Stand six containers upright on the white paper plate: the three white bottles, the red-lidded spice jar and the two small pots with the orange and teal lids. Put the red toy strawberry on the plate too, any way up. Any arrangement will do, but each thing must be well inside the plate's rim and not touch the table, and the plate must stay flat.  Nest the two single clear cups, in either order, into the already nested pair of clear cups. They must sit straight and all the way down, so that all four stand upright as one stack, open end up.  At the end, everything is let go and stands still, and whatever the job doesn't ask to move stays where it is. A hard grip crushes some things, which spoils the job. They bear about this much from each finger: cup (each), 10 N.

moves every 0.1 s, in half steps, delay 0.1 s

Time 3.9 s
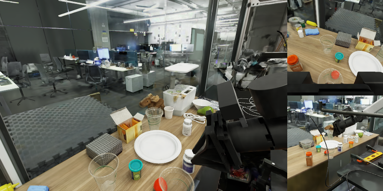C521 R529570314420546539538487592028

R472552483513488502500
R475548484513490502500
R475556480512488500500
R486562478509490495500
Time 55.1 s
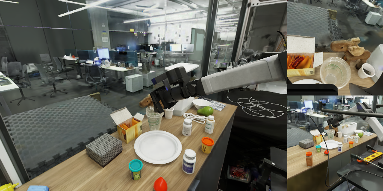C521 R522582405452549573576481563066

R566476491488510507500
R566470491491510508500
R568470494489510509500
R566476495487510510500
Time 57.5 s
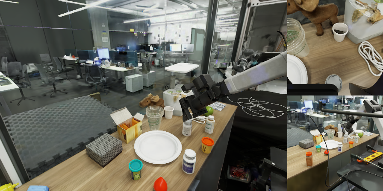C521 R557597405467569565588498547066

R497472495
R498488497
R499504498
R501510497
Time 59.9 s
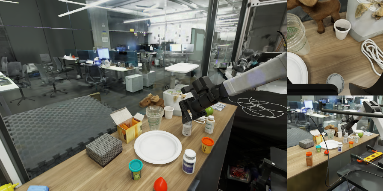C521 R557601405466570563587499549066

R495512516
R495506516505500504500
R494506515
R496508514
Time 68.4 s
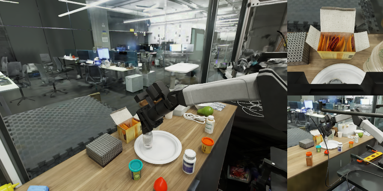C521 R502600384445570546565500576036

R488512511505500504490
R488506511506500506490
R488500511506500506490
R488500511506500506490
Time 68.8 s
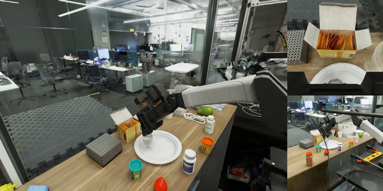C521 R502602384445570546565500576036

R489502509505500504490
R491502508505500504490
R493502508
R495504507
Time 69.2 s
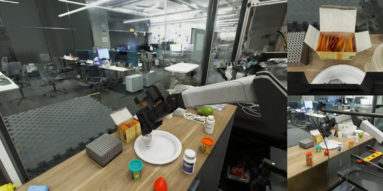C521 R501602384444569547565500576036

R497504504
R500506500
hold
hold
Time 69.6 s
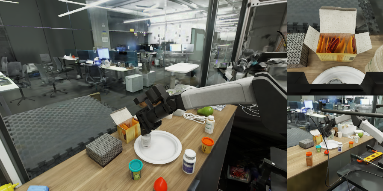C521 R501602385444568548565500576036

hold
R502500499499500498514
R502500499500500500512
R502500499500500500512
hold
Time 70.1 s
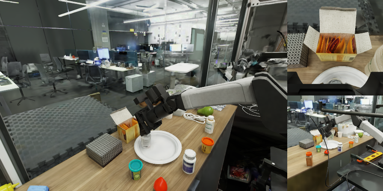C521 R501602385444567548565500576048

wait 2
R503502498
R503502498
R504482495
R505462493500500500500
R509434491502500503500
R512408489
R514380488506500506526
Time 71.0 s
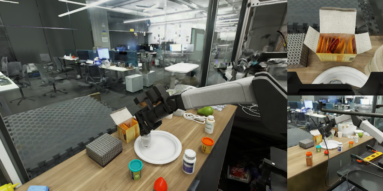C521 R501602385444568548565500576048

R510356490508500509526
R514350488508500509515
R516360484507500508500
R517380470
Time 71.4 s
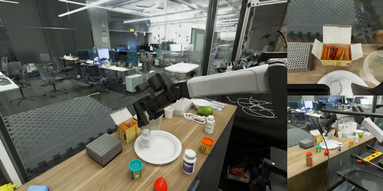C521 R501586385440562551565500576075

R518396455499496498500
R510440437494492494500
R500472418493488492500
R491504406492486491500
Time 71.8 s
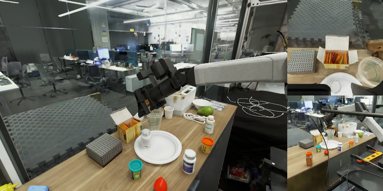C521 R502575382439561551564500577074

R486526405491484489500
R482528414494484494500
R481520426499486498500
R479510434501486502500
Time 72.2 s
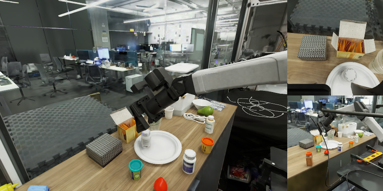C521 R500586368441569542558500582074

R472494438504486507500
R464484440506486510500
R463484438507486512500
R468472456505490513500
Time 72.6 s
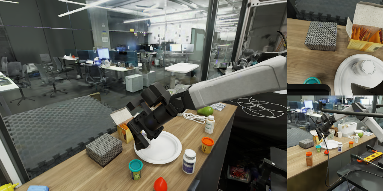C521 R498596357441572537552499585074

R471470461505492513500
R473466469506492515500
R476470470505492513500
R478470469504494511500
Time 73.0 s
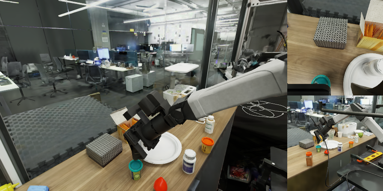C521 R496601351439572534549499587074

R476464470504494511500
R478464473504494511500
R483468478503494510500
R487468480502496508500
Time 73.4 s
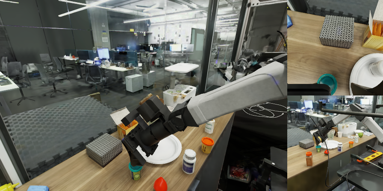C521 R494602348438571533546499589074

R485468481502496508500
R486472478502496508500
R487474477502496508500
R491474480501496506500
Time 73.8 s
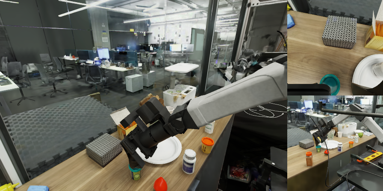C521 R493603346437570533545499589074

R490470487501498506500
R491466491501498506500
R492464493501498506500
R492466493501498506500
R492466493501498506500
R492466493501498506500
R492468493501498506500
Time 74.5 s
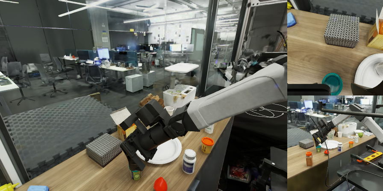C521 R493603345436570532544499590074

R495474496
R498488497
R502504499
R503514498
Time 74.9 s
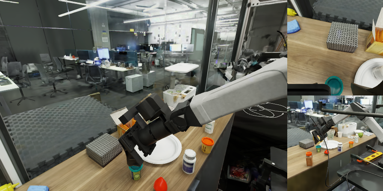C521 R492598345434567533544499590074

R505514497
R503514498
R503512498
R502508499
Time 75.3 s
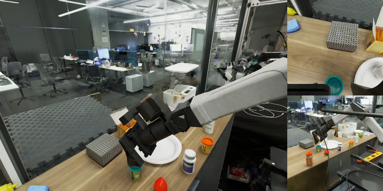C521 R492598344434568533544499590074

R502508499
R502508499
R502508499
R502508499
R500518500
R497530499
R496542500
R494552501
R496560500
R497564499
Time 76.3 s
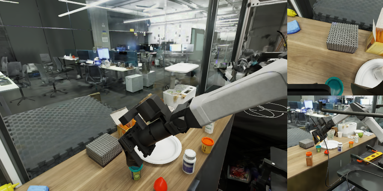C521 R491599345433566533544499590074

R499556498
R499550498
R497546499
R496548500
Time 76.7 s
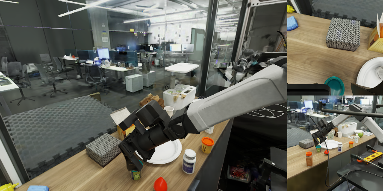C521 R491603345434567533544499590074

R497550499
R499546498
R499538498
R499530498
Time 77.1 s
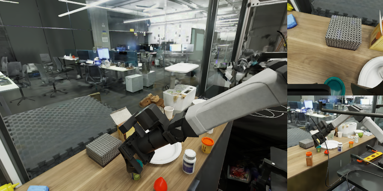C521 R491606345434567533544499590074

R497528499
R499526498
R501518497
R499504498
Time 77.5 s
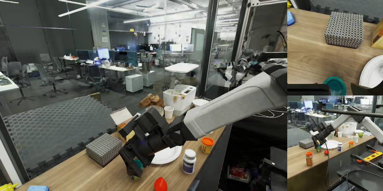C521 R491610345435568532544499590074

R496492500
R496490500
R496490500
R496490500
R496490500
R496490500
R496490500
R497492502
R497492502
R497492502501500502460
R497492502501500502460
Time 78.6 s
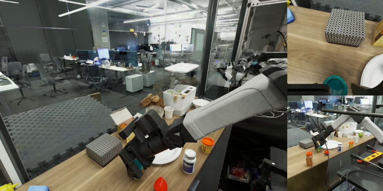C521 R491611344435569532544500590067

R497492502501500502460
R497492504501502502460
R497492504501502502460
R497492502501500502460
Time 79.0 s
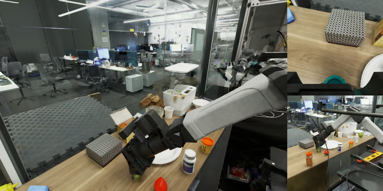C521 R491611344435569532544500590048

R502474503
R507454501
R515430503501502502490
R525406504
R539392512502506499490
R554396523501508497490
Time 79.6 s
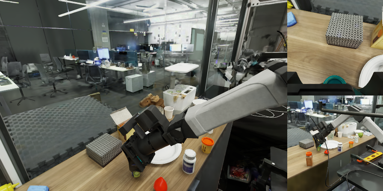C521 R491605344434568532544500590048

R572434535499512494490
R594476553496518489490
R600514572494522485490
R593530581491522484490
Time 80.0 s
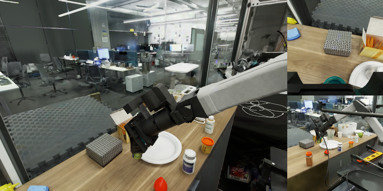C521 R494591349432564537547500588047

R571524557493516488490
R551520547494512490490
R538520539495510491490
R533522539495510491490
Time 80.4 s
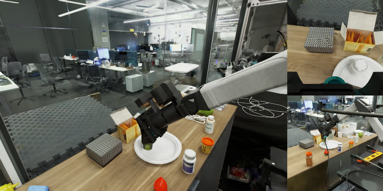C521 R503592360437566542555500584047

R525520536495508491490
R528526542495510491490
R530536538494510490490
R533544530493508488490
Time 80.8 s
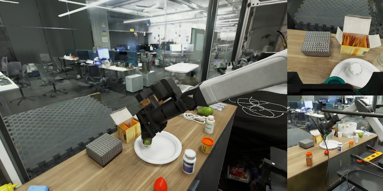C521 R502589364437564544557500582047

R531546526492508486490
R528544526493508488490
R527538528493508488490
R529536527494508490490
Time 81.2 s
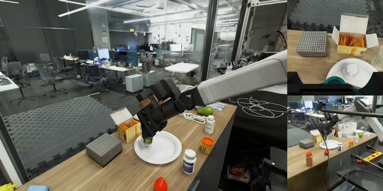C521 R503591367438565544558500581047

R531536522494506490490
R529536516494506490490
R527536512493506488490
R526538510493504488490
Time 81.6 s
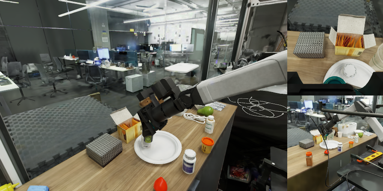C521 R503591369438565545559500581047

R525538509494504490490
R525534509494504490490
R521526504495504491490
R513514502497502495490
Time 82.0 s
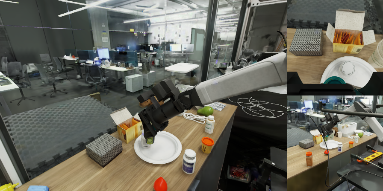C521 R506594370441568545560500580047

R503504498
R497496499
R496494500
R497494499
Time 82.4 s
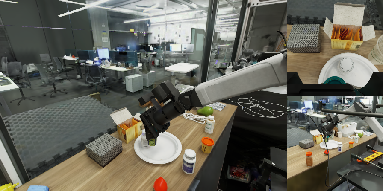C521 R507596370443569544561500579047

R497494499
R497494499
R497496499
R497496499
R497496499
R497496499
R494506501
R492516502
R489536504
R486552508
R488554507
R490556506
R490542506
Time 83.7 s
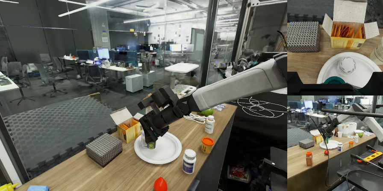C521 R506601370443570543561500579047

R486532508
R486526508
R488524507
R491524508
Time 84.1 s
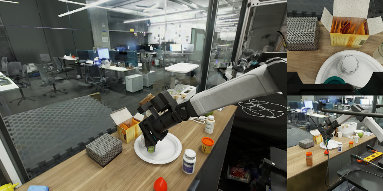C521 R506606371443570543561500579047

R492526507
R492528507
R491526505
R493522504
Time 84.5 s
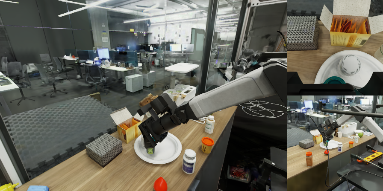C521 R505608371443570544561500579047

R494516501
R493512504
R493510504
R497510502
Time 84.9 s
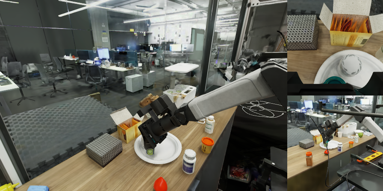C521 R505609371443569544561500579047

R498508501
hold
hold
hold
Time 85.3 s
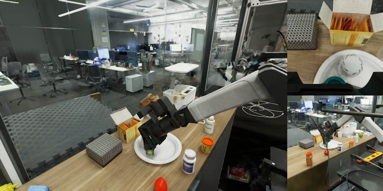C521 R505610372443569544561500579047

hold
hold
R500500500500500500514
R500500500500500500512
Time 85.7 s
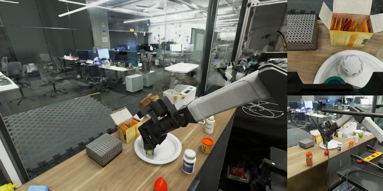C521 R505610372442569544561500579047

R500500500500500500511
hold
hold
R503502496
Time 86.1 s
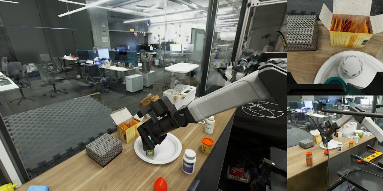C521 R504610372442568545561500579057

R503502498
R503502498
R505482497
R508460493
R511432491
R516406488
R521378488
R522356490501502502500
